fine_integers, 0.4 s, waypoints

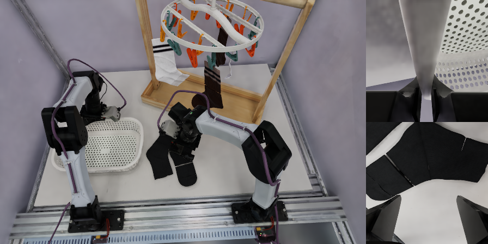R 249 -63 62, 6 22 -97, 94 -34 -2, 86. L 402 389 66, -20 22 -95, -98 0 20, 11. Camera -126 -29 888, 52 -1 -85, -5 -100 -2
24900,-6324,6183,-24454,-17057,-2604,8580,40160,38949,6610,-21608,22091,4713,1054

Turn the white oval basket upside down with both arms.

24256,-7859,5367,-22103,-19511,-2801,8558,40148,39519,6985,-21095,22305,4874,0
